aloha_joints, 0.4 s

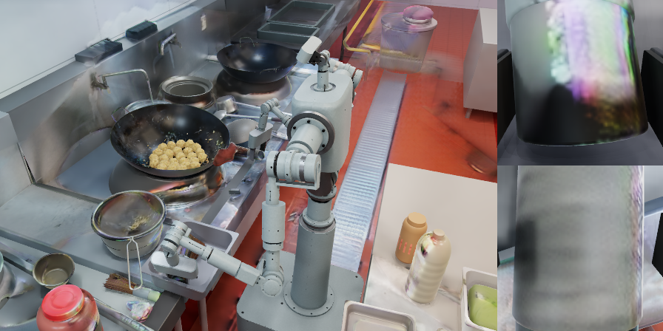R joints 110 -90 -73 -100 -5 103 0, 418 -419 84, 17 -7 -98, -33 -94 1, 80. L joints -87 -70 72 -116 -47 103 79, 362 525 122, 17 -36 -92, -98 -19 -11, 60. Camera -288 1453 1381, 31 -77 -56, -93 -37 0
[-1.521, -1.214, 1.257, -2.030, -0.816, 1.801, 1.386, 0.69, 1.926, -1.565, -1.271, -1.745, -0.090, 1.806, 0.001, 0.91]

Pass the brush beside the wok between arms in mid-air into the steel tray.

[-1.521, -1.216, 1.257, -2.029, -0.812, 1.797, 1.389, 0.86, 1.923, -1.568, -1.271, -1.737, -0.090, 1.798, 0.008, 0.14]
